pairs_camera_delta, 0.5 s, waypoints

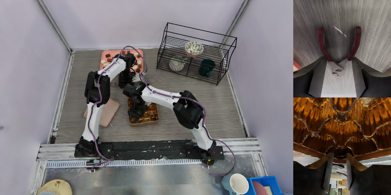R -74 125 928, -13 58 80, 81 53 -25, 25. L -159 -92 1083, 1 44 90, -2 90 -44, 47. Camera 939, -1 -45 -89

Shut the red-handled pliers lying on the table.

R: position x=+2 y=-5 z=-9 rotation rx=+0.1 ry=+0.0 rz=+0.1 grip=-1 | L: position x=-1 y=+3 z=+0 rotation rx=-0.9 ry=+0.1 rz=+0.7 grip=-43
